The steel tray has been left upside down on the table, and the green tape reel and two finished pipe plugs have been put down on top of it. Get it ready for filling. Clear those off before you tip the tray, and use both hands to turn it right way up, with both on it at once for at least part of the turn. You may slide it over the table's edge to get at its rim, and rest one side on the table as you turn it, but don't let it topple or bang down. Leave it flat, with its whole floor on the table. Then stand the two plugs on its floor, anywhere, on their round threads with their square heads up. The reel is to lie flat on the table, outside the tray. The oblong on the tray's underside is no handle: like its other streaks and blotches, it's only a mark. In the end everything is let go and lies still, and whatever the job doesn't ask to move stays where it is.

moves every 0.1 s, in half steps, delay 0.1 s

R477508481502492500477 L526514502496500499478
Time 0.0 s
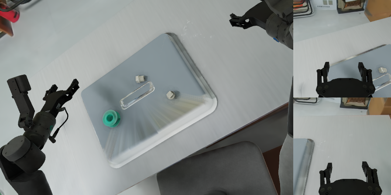C562 R495660349461560570587500549072e512652231 L361655315491556583600501510073e373651187

R457516462502484502478 L553528503494502499478
R445524451502478502486 L573534505492504498486
R467514471502486500500 L544524503
R465514470500488502500e516496471 L546522504495502497500
R453516461502484502500e520494465 L553528503494502499500
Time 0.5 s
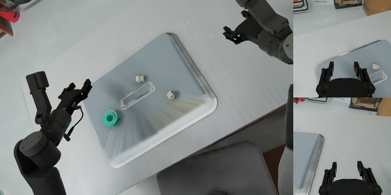C562 R486663342452558566581500559050e512652225 L372661315492560580600501509051e378652189

R449524450502480500500 L571536505492504498500e519504508
R468514469502488500500 L544524503e503502507
R465514470502488502500 L544520503496502499500
R453516461502482502500e516494475 L554526503494502499500
R445522451500478502500e520492472 L571534505492504498500
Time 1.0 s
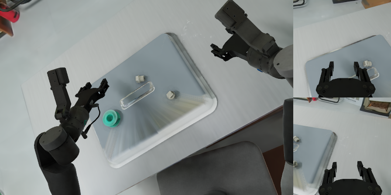C562 R476667333442556560572500570050e514651218 L385668316493564577600501508051e383653190

R469514471500488500500 L544522503
R468514469502488502500 L544522503494502499500e504502511
R455516460503482503500 L554530503492500498500e507502516
R445522449502478502500e515492479 L569534504492504498500
R466514468500488502500e517494489 L544520503
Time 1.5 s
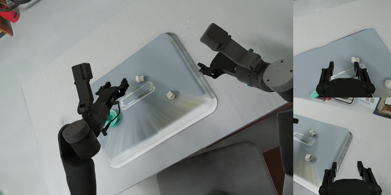C562 R465671323433554551560499580050e517650212 L398675317495568573600500507051e387654194

R475516474498490502500 L536516504498502500500
R467516471500486502500 L540520504496500501500
R454520457502482502500 L535516501e493500515
R449522452502480502500 L512504501e471500512
R451524453500482502500 L495500503
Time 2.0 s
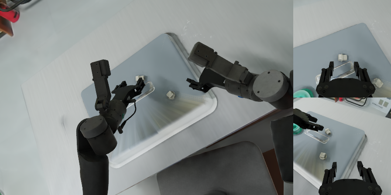C562 R455675315426552542549499587050e519649210 L407679317497571570600499506051e390654196

R468516469500488502500
R475512474500490502500
R474512476500490502500e512498503 Le474498507
R474512476498490502500e512498503 Le467498509
R479512481500492500500 L496498501
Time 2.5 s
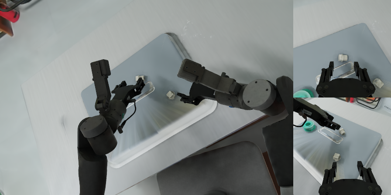C562 R447678307421551534539500592050e520648208 L407679317496571571600500506051e386654197

R483508484500492500500
R488506487
R490504492500496500500 Le467496509
R490504492 Le463496511
R491506492500496502500 L498498502
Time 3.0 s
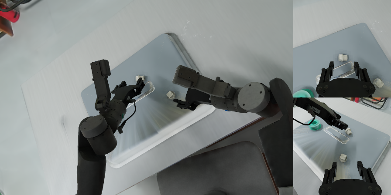C562 R443680304419551530535500594050e520648208 L407679317496571571600500506051e383653198

R491504492
R491504492500496500500
R493502494 Le476496507
R497500497 Le476496507
L496500501
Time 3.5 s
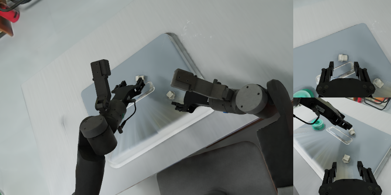C562 R442680303418550528533500595050e520648208 L407679317496571571600500505051e380653200

hold
hold
R482522508 L499528514
R464542515 L496554528
R460544514 L494558527
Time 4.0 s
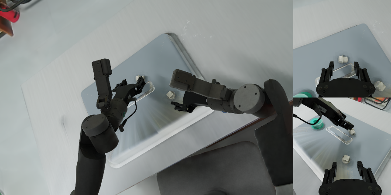C562 R440683304418550528532499595050e519649210 L407683319496570571600499505051e378652201

R467536511 L495546522
R471534510 L498540518
R478528508 L497534514
R485522505 L498526510
R493510505500500500460e506500509 L497514505500500500460
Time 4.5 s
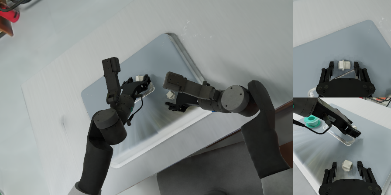C562 R433692306418550528532500595050e515650213 L407693324496571571600500505051e376652204

R496502501500500502460e509500508 L500504502500500500460
R500502502500500500472 L498500502500500500471
R500502502500500500487 L498500500500500500481
R502502502500500500487 L498500500500500500481
R502502500500500500487 L500500500500500500481
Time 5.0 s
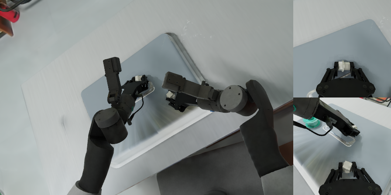C562 R432693306418550528532500595022e516651215 L406695325496571571600500505029e376652205

R502462500 L500460500
R502420500 L500420500
R500436502 L501434506
R500476502 L501474506
hold
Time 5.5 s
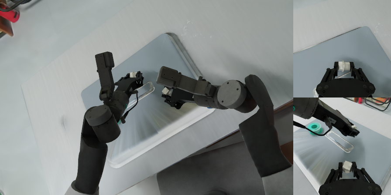C562 R432683306418550528532500595022e517650215 L407685325496571571600500505029e377652205

hold
R520498523 L475500484500494500490
R539498545 L447500468502488500490
R550498562 L435502462502484500490
R530498539 L458502475500490500490
R530500539 L460502475500490500490
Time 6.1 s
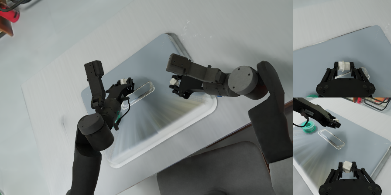C562 R439683314418550527532500595022e519651221 L397684320491570571599500513029e375652199

R539500547 L446500466502486500490
R550498562 L435502460502484500490
R530498539 L459502473500490500490
R530498539 L458502475500490500490
R539498547e527488545 L447500468502488500490e482490461
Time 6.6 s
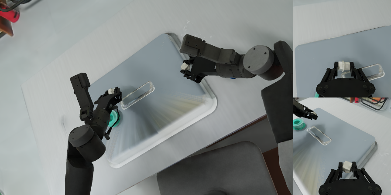C562 R447683324418550527532500595022e521650230 L386684313484569570597500523029e373651191

R550496562e533484554 L433502459502486500490
R530502539 L459502473502490500490
R522504531 L464502478500492500490
R527506534 L458500475500490500490
R534514542e520484539 L447500470502488502490
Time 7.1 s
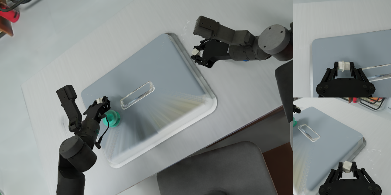C562 R456684335418550527532500595022e526647239 L374684306477568569595499532029e370649183

R534522542e520482539 L449500469502488502490
R527536534 L449502469502488500490
R522542529 L451500469502488500490
R518556522 L444502464500486502490
R515566517 L439500462500486500490
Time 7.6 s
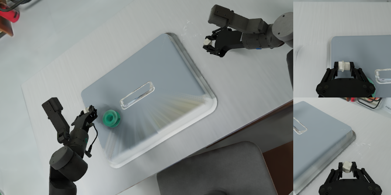C562 R464692344418550528532499595022e527645248 L361684298469567567591500542029e368646175

R511570517 L435500462502484500490
R506544511 L458500475502490502490
R499526506e501494515 L468504477500492502490
R495524503e502494511 L458504475502490500490
R500520500500500498524 L451514471502488500490
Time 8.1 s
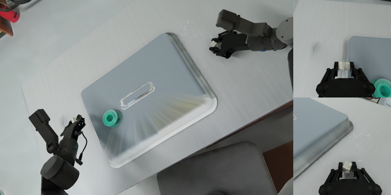C562 R466704347418550528532500595022e525643254 L349685291461566564586500552029e367643169

R500506500500502500524 L453522470500488502490
R498498500500500500518 L461536473500488502490
L466544478500490502490
L474552480500490500490
L479554483500488500490e524510501
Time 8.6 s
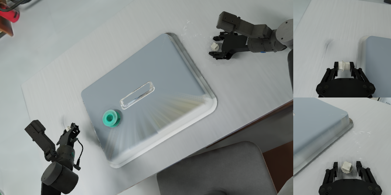C562 R466705347418550528532500595045e525643255 L338692285454565561580500560029e368641165

L490536490500492500490e522508503
R502482498 L497524495
R504468499 L494520499500498500490
R506466499e527492489 L495524497
R504472499e526492493 L497520497500498500490
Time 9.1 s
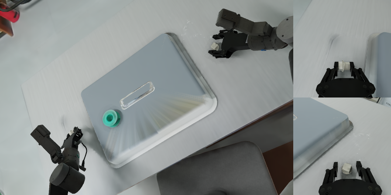C562 R466701347418550528532500595045e527643254 L335700283451565558577500564029e371643165

R503482497 L498516498
R500486498 L500514498
R502492498 L500512500
L500512500
L502512500
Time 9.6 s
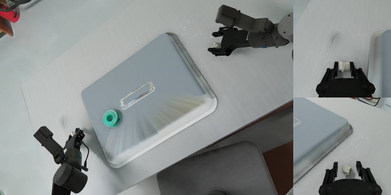C562 R467697346418550528532500595045e530642252 L335703283450565558576500565029e371643165

L502514500
L502514500
L502508500500498500518
L502502502500498500518
L502500502500500500514
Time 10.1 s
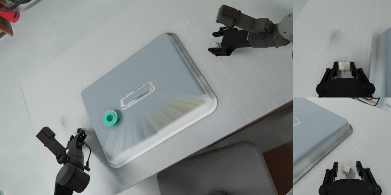C562 R467697346418550528532500595045e530642252 L335706283450565558575500566037e371643166

hold
hold
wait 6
L503470497
L506442493
L503444497
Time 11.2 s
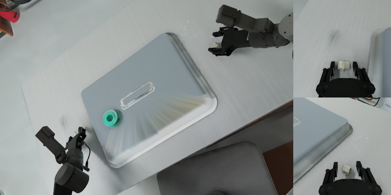C562 R467697346418550528532500595045e530642252 L336702282450565557576500565045e371643165

L514456501504508501527
L528456502504516501527
L535464501503526503517
L536476502503534503500
L535482499503536503500
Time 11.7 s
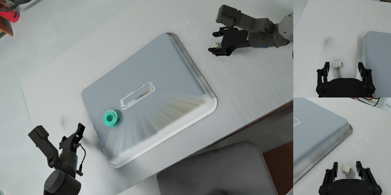C562 R467697346418550528532500595045e530642252 L342692283459563566585499553072e367638160

L535482501505536503500
Re512492503 L535484501505536503500
Re512492503 L535486499503536503500
L535484501505536503500
R497498503 L535484501505536503500
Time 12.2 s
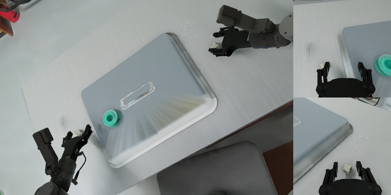C562 R467697346418551527532500595045e532641252 L353688284483559579598499522072e354626155

R497498503 L535486501504536501500
L535486501504536501500
L533486501506536501500
L535486501506536501500
L533488501504536501500
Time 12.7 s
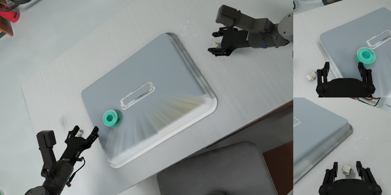C562 R467697346418550528532500595045e531641253 L363685284511555583599499487072e344617156

L534486503504536501500
L527486506506534501500e480490518
L525488505506528499500e486496516
L517488506504520499500
L509492504502512500500
